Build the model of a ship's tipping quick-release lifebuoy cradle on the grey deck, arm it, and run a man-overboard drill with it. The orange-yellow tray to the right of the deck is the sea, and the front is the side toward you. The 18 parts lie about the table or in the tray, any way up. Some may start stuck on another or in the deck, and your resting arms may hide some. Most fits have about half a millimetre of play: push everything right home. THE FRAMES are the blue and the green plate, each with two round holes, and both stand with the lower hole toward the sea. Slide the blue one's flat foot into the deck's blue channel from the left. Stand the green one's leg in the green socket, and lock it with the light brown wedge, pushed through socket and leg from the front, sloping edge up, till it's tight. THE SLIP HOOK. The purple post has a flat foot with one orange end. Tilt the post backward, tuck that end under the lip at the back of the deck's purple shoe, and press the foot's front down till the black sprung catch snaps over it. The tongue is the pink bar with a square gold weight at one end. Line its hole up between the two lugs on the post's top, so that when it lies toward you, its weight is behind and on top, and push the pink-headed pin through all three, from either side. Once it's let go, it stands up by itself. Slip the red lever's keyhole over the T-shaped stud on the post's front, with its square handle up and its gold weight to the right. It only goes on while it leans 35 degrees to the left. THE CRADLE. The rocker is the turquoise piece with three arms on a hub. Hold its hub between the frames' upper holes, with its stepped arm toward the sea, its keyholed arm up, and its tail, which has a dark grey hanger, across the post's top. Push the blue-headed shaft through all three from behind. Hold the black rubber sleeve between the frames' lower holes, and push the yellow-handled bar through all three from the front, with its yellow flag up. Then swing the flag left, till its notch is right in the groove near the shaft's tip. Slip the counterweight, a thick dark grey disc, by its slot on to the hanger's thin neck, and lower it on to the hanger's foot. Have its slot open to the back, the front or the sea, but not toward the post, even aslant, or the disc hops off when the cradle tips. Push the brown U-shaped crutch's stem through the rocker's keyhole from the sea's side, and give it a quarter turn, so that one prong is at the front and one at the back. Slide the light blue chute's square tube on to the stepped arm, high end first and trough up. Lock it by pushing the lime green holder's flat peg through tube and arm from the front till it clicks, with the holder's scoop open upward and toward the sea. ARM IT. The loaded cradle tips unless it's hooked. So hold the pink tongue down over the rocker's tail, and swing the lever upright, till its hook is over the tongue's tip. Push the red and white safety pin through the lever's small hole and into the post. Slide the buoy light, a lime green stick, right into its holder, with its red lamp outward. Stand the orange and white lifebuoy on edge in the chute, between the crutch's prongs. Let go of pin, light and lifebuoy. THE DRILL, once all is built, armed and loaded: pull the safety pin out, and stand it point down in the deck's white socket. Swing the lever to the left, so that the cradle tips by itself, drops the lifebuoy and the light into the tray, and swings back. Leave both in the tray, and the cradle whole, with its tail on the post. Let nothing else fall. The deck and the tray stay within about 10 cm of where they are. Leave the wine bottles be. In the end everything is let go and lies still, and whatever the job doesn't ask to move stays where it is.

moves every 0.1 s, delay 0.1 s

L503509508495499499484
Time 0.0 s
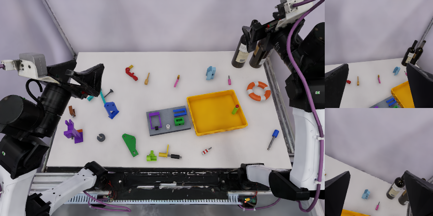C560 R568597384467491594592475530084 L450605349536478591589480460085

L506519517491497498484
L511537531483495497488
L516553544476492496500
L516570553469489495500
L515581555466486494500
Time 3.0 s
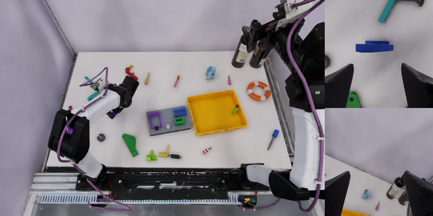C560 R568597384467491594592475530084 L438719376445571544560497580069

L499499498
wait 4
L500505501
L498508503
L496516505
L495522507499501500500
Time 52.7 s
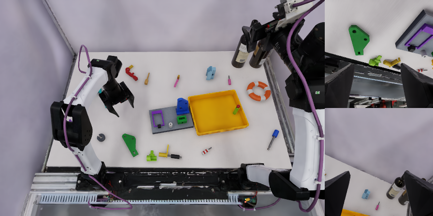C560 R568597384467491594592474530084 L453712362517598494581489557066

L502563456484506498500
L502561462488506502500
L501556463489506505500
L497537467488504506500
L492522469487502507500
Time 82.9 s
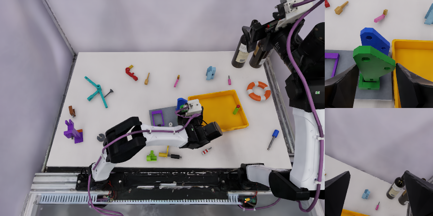C560 R568597384467491594592474530084 L521711369486518597599496514052

L499507499497502504490
L499507499497502504490
L499506499497502504490
L499506498497502503490
L499507498497502503490
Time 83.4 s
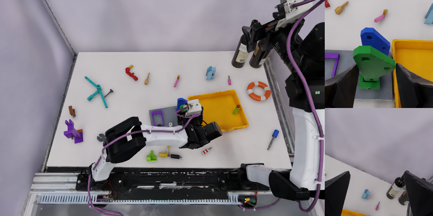C560 R568597384467491594592474530084 L521711369487518597599496514052

L499507498497502503490
L499507499497502503490
L499507499497502503490
L499507498497502503490
L499507498497501503490
L499506498497501503490
L499506499497501503490
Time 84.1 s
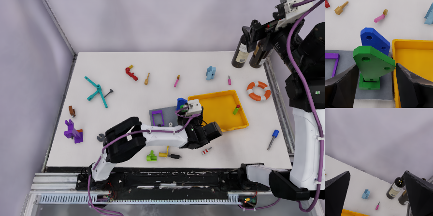C560 R568597384467491594592474530084 L521711369487518598599496514052

L499506499497502504490
L499506499497502504490
L500502499499501502490
L501498500500501499490
L500496500499501501490
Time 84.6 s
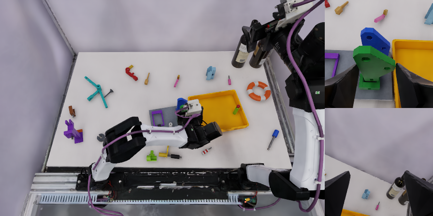C560 R568597384467491594592474530084 L521711369487518598599496514052

L500493500498501502490
L499492500497501503490
L499492500497501504490
L500492500497501503490
L500492499
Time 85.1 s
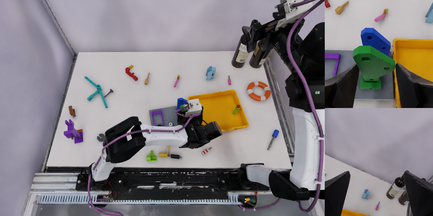C560 R568597384467491594592474530084 L521711369487520597599499514052

L501491500
L502489499
L502488499
L501488499
L501488499503500500490
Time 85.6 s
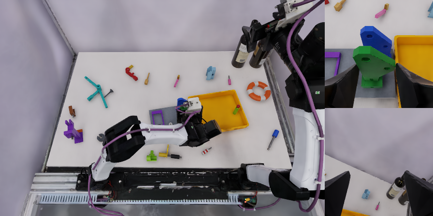C560 R568597384467491594592474530084 L521712370487524596599500513052

L500488499503500500490
L500489499503500500490
L500489499503500500490
L500489500503499500490
L500490500503499500490
L500490500503499499490
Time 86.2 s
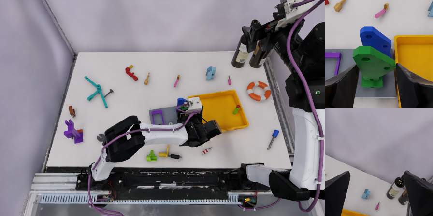C560 R568597384467491594592474530084 L521712370488523596599501512052

L499492500503499498490
L500495502502499496490
L502497503502499494490
L503501503501499494490
L503503503501499495490
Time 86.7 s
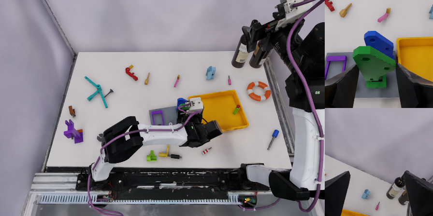C560 R568597384467491594592474530084 L520709369487521597599504512052

L502504502500499496490
L501504502500499497490
L501504501
L501504501
L501504500
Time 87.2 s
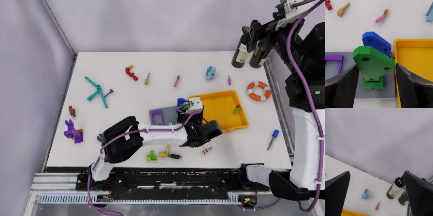C560 R568597384467491594592474530084 L521708369487520597599500513052

L501504500
L500504500
R498510506496499501500 L500504500
R497519512492498502500 L500504500
R493538522485496505500 L500504500
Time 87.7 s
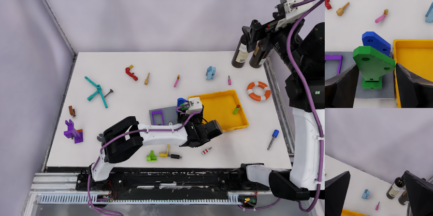C560 R568597384467492594592475530084 L521709369487520597599499513052

R490556531478495507500 L500504500
R486576536470493510500 L500503500
R484589537464493511500
R483594531461493513500
R483595524460494514500
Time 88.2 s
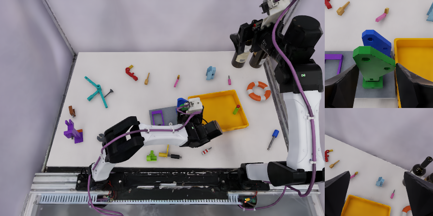C560 R564622398460517590591494541084 L521710369487521597599501513052

R484595514459495516500
R484593508459496517500
R485592500457498518500
R485592495455499519500
R484592487452501520500
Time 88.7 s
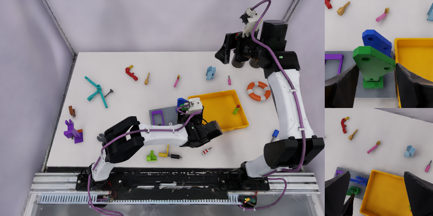C560 R558658404451550571587529539084 L520710369487521597599501513052

R484591481450502521500
R484586473448504521500
R484580468447506522500
R484571462447508521500
R484564459447509521500
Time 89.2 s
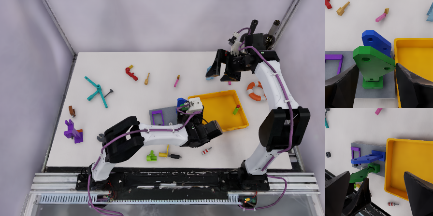C560 R553693398441572537579561507084 L521709369487521597599501513052

R485553458449510520500
R486545458450511519500
R488531463457510516500
R490520468463509514500
R492507476474507510500
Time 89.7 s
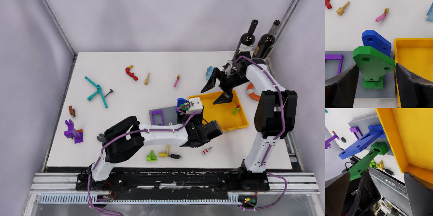C560 R549713385432573507567566465084 L521709369487521597599501513052

R495500482482505508500
R496497486488503506500
R497496488490502506500
R498497489491502505500
R498498489491502505500
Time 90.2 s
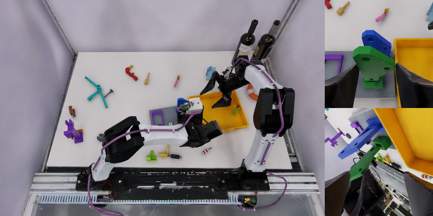C560 R548714383429571502563565457084 L521709369487521597599501513052

R499499490492501504500
R499500492494501503500
R499500496497500501500
hold
hold
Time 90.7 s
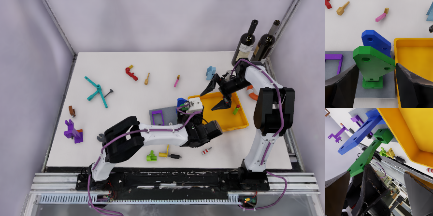C560 R548714380427568498560564452084 L521709369487521597599501513052

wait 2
L501501500
L501503501500501499490
L501504501
L500505501
L498505501
L497506500
L496507500
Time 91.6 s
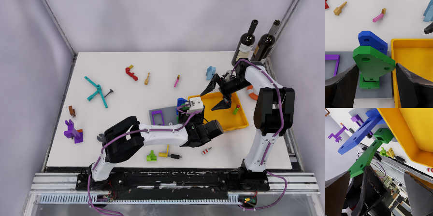C560 R548714380427568498560564452084 L522709370488521597599499512052

L495507500
L495506500
L496504500
hold
hold
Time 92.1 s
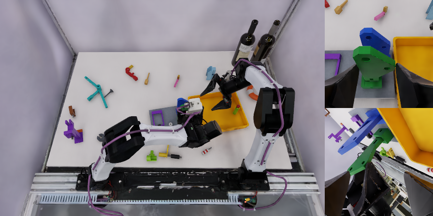C560 R548714380427568498560564452084 L521711370488521597599500512052

hold
L500500500
L500502500
L500503499
L500505499
L500505499
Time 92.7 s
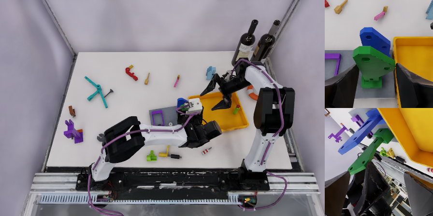C560 R548713380427568499560564452084 L521711369488521597599500512052

L501505499
L501504499
L501504499
L501504499
L501504499
L501503499
L501503499
L501503499
L501503499
L501503499
L500503500
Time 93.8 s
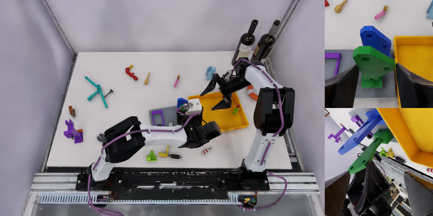C560 R548714380427569499561563452084 L521712369488521597599500512052

L500501500
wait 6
L500501500
L501503500
L501507500
L501511500
L501515500
L501516500
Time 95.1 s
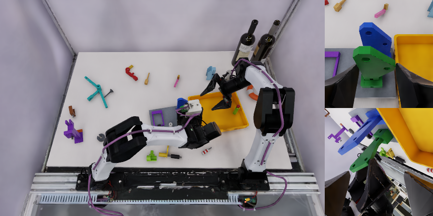C560 R548714380427569499561563452084 L521715369488521597599500512052

L501513500
L501509500
L501506500
L500504500
L500504500
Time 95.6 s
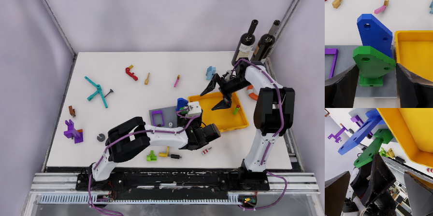C560 R548714380427569499561563452084 L521717369488521597599500513052

L500504500
L500504500
L500504500
L500504500
L501504500
L501504500
L501503500
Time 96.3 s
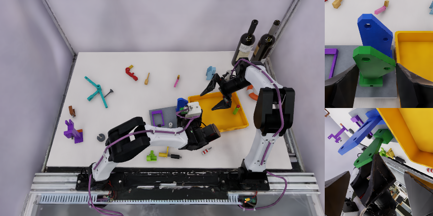C560 R548714380427569499561563452084 L521717369487520597599500513052

L501503500
L501503500
L501503499
L501502500499500499528
L501500500500500500528
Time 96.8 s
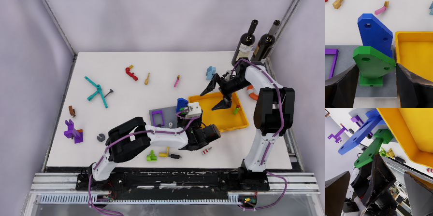C560 R548714380427569499561563452084 L521718369487520597599500513052

L501500500500500500526
L500494500
L499488501
L499487501
L498487501
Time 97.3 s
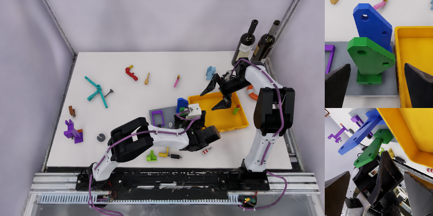C560 R548714380427569499561563452084 L521721369488521597599500512079

L498487500
L498487500
L498488500
L498488501
L498488501
L498489501
L499491500
L499495500
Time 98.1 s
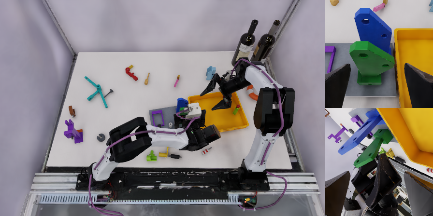C560 R548714380427569499561563452084 L521718369488521597599499512079

L499498501
hold
hold
hold
hold
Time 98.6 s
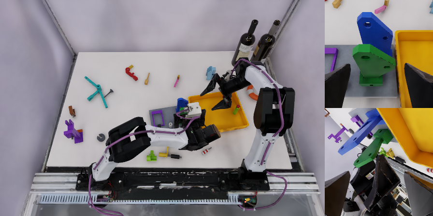C560 R548714380427569499561563452084 L521718369487520597599501513079

hold
R507492503504500496500 L503500497500501499500
R514485506509499491500 L504499493499501499500
R529473510517499482500 L504498490
R542463511524498474500 L504497489
R557451509529499467500 L505496487
R566445507531500462500 L504496487
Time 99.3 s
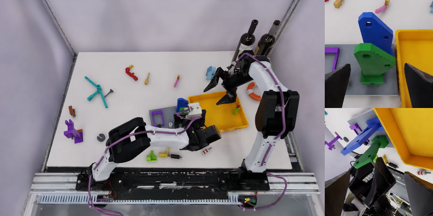C560 R557704386441579514572560465084 L521717367488521597599501513079

R561454500524501465500 L503496489499500499500
R553466495517502470500 L501495491
R535486493507502480500 L499493498496498500500
R522499493501501487500 L496493503494497501500
R514503495499501492500 L490486517487496503500
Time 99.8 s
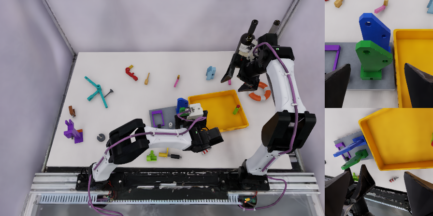C560 R573689388467587535587543477084 L522712365487522597599500513079

R509502497499500495500 L484486528480496505500
R507501498500500496500 L470483547470496506500
R506500499500500497500 L460478558464498506500
R505500500 L454481559462504504500
R504499500 L451484555462510502500
